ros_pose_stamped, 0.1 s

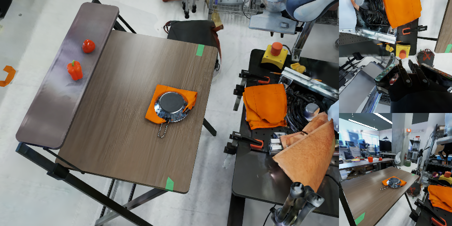R 283 -201 216, -22 -22 -95, 97 -12 -20, 30. Camera 402 798 1173, 13 -52 -84, -97 -25 0
pose: {position: {x: 0.2830, y: -0.2013, z: 0.2158}, orientation: {x: 0.731, y: 0.664, z: -0.157, w: 0.004}}
gripper: {position: 0.0298}

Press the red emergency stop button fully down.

finished: true
